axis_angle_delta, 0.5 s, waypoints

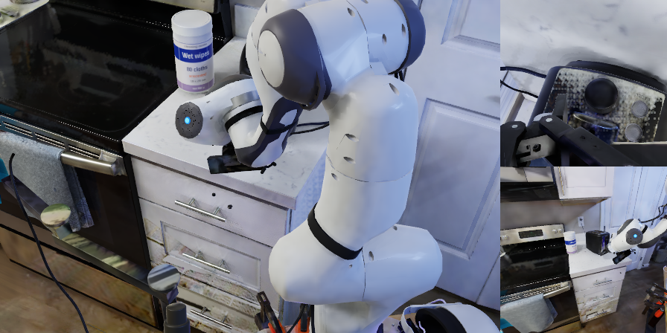R 561 54 43, 62 -51 -60, 38 86 -34, 88. Camera -460 228 840, 74 -11 -66, -14 -99 1

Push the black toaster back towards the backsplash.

position: 2.1 -1.2 2.1; rotation: 0.00 0.81 0.59 0.7
